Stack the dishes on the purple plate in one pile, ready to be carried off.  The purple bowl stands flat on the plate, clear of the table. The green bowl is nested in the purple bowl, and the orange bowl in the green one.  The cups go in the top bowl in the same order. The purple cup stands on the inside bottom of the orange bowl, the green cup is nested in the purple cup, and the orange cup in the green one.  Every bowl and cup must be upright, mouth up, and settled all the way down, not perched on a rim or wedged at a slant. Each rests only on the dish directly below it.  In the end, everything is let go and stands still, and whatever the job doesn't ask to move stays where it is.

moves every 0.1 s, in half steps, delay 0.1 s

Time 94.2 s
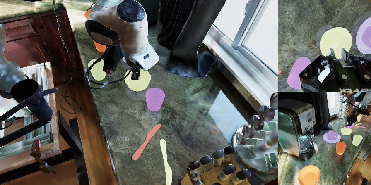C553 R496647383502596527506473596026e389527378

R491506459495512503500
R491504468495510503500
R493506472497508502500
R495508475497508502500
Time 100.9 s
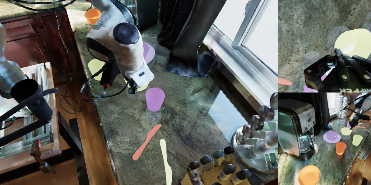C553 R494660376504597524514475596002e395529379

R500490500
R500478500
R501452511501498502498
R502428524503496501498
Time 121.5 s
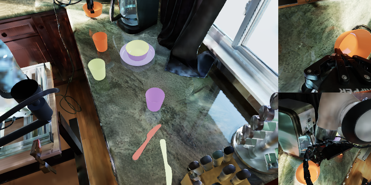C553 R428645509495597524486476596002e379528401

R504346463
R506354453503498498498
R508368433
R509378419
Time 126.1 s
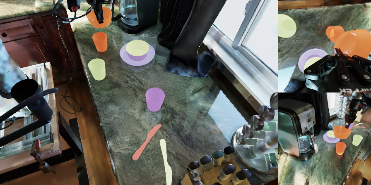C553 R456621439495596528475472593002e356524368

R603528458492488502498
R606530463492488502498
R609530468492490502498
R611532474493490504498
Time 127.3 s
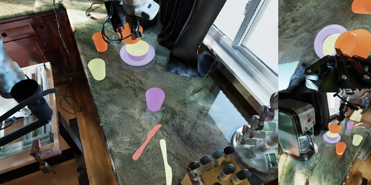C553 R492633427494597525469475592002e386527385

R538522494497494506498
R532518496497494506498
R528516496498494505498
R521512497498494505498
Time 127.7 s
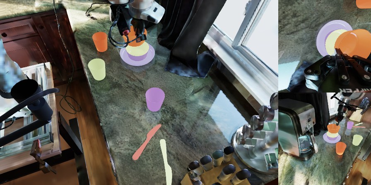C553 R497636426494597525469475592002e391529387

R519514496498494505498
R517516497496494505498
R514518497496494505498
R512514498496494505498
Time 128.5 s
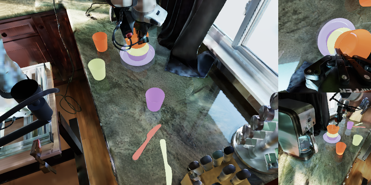C553 R499639426493597524468475591002e394530389

R511506499498496504498
R508506498498496504498
R504504500
hold
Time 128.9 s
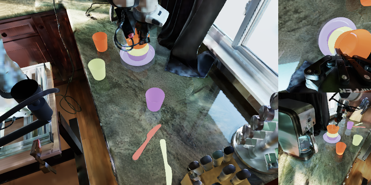C553 R500640426492597524467475591002e395531389

hold
R497498502
R497498502
R496498500
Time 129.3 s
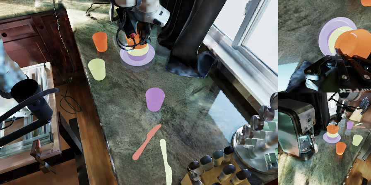C553 R501640426491597523467475591002e396531390

hold
hold
hold
hold
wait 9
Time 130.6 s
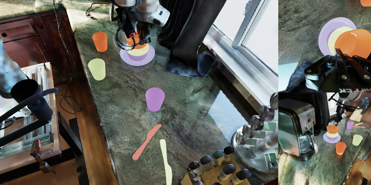C553 R500639426491597523467475591002e396531390

hold
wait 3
R502524499
R501544497
R501546497
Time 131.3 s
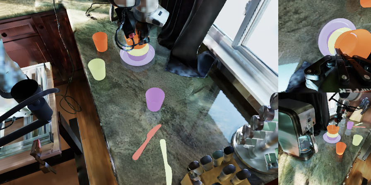C553 R499640426491597523467475591002e396531390

R509550500
R514550504
R517548506
R518544508
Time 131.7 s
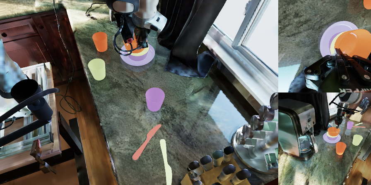C553 R498645425490597522468475592002e397531390

R518538508
R518534508
R517534506
R517534506
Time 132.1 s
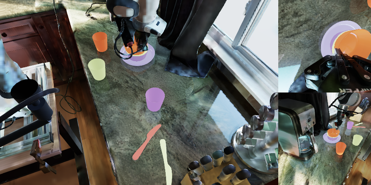C553 R498649425490597522468476592002e398532391

R517534506
R516528507
R516522507
R516516507
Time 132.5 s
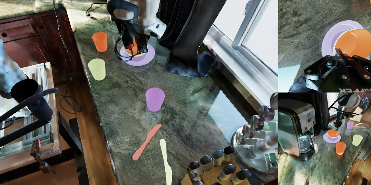C553 R498652425490597522468476592002e399533392

R517514506
R517514506
R514512504
R510510501
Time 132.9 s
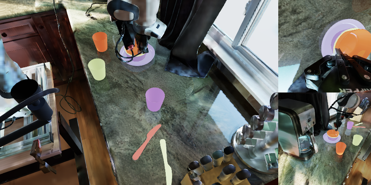C553 R499653426491597523467475591002e400533393

R509504500
R506500499
R504496500
R504496500
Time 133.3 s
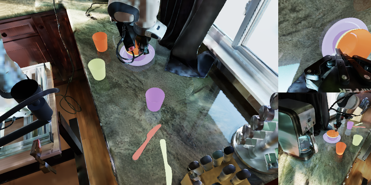C553 R499654426492597523467475591002e401534393

R504496500
hold
hold
hold
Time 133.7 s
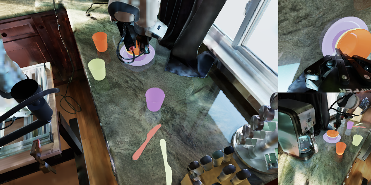C553 R500654426492597523467475591002e401534393

hold
hold
R497500499501500502540
R497500499501500502540
R497498499501500502540
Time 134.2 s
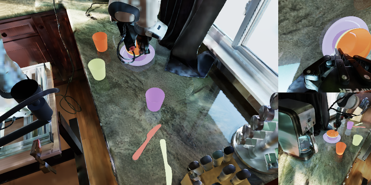C553 R500654426492597523467475591015e401534393

R496498500501498502540
R496488500501498502540
R496478500501500502540
R498454485498500501540
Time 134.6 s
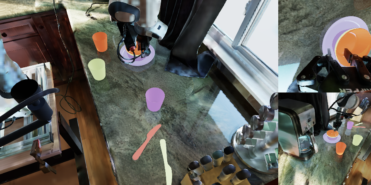C553 R500654426492597524467475591046e401534393

R501434469498500501538
R503432441496500500529
R505438415493500499520
R505454399488500500511
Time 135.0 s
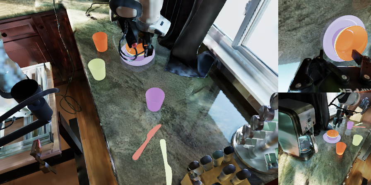C553 R503646421492597524467475591086e400533390

R506468393487500498500
R505478396485498497500
R506482398485498497500
R505484399485498497500
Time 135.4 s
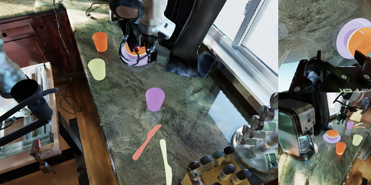C553 R506643408494598520467480592088e399532387

R506484398485498497500
R506484398485498497500
R508486397485498497500
R509488398485498497500
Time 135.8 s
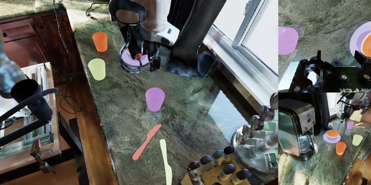C553 R508642393496599514467486593088e399532385

R511490397485498497500
R514492398485498497500
R516496399485498497500
R513500426486498499500
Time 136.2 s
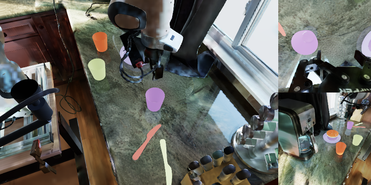C553 R511640377498600508467492594088e400532383

R513504433487498498500
R514506439487498498500
R514506439487498498500
R513504446490498499500
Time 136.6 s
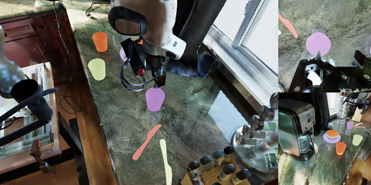C553 R512641369498600505467495594088e401533382

R512506452490498499500
R511510459492498498500
R512510464492498498500
R511510466492498498500
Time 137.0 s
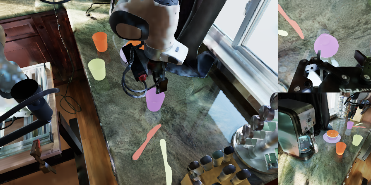C553 R513642364498600504466496594088e403533382

R512510468491498496500
R513510470493498495500
R513508470493500495500
R511506471494500497500
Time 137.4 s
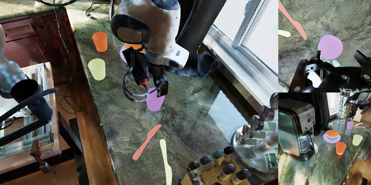C553 R513643361498600503466497594088e404534381

R510504476494500497500
R509502483494498497500
R509500488494498497500
R509500488494498497500
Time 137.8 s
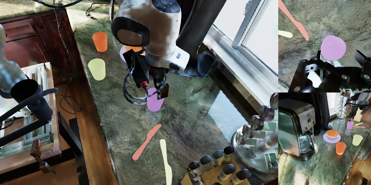C553 R513644360498600502466497594088e405535381

R507500489495498496500
R506500490494498497500
R502500492
hold
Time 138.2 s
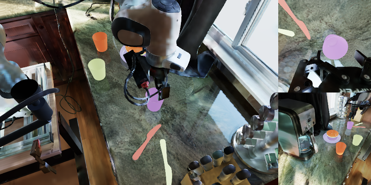C553 R514644358499600500465499594088e405535381

hold
hold
hold
hold
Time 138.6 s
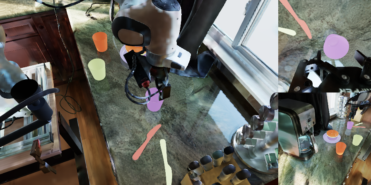C553 R515644358500600499465500594088e405535382

R496502500
hold
hold
hold
hold
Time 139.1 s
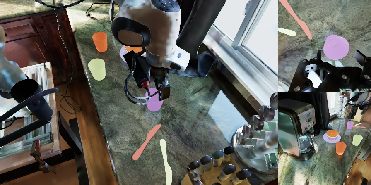C553 R514644358500600499465500594088e405535382

R499496503
R499496503
hold
hold
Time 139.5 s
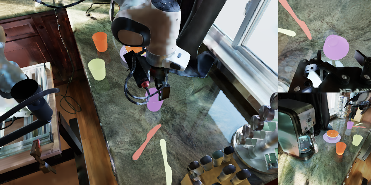C553 R514644358500600499465501594088e405535382

hold
hold
hold
hold
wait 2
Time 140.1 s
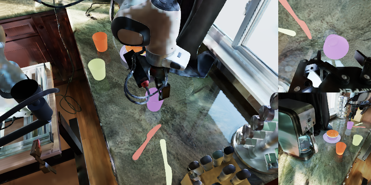C553 R515644358500600499465501594088e405535382

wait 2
R498516501
R498530501
R498530501
R504534502
R508536502
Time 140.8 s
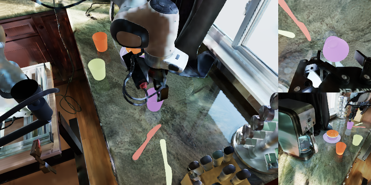C553 R513646358499600499466500594088e405535382

R511536503
R513534502
R513532502
R514530504
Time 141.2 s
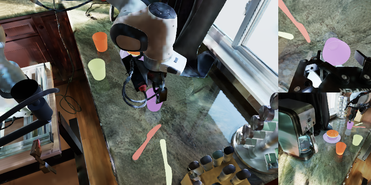C553 R513649358499600498465501594088e406535382

R514530504
R514532504
R514526504
R514522504
